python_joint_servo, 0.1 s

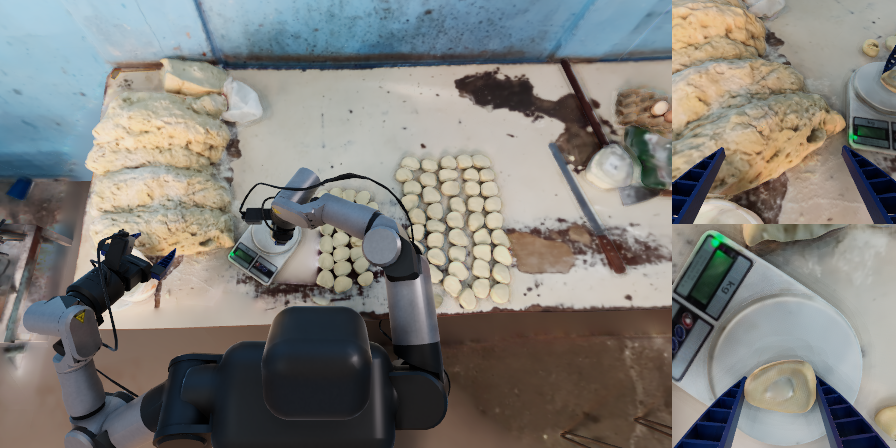R joints -107 -21 94 -60 62 -60 56, 419 109 52, 0 29 -96, 100 -1 0, 59. L joints 19 51 55 -124 -89 -77 -65, 338 409 186, 74 -31 -60, -39 -92 -1, 102. Camera 67 -46 1144, 33 -2 -95, -1 -100 2
right.servo_j([-1.875, -0.361, 1.648, -1.047, 1.082, -1.044, 0.982])
right.gripper.move(0.059)
left.servo_j([0.336, 0.886, 0.966, -2.166, -1.547, -1.353, -1.131])
left.gripper.move(0.102)

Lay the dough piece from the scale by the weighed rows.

right.gripper.move(0.053)
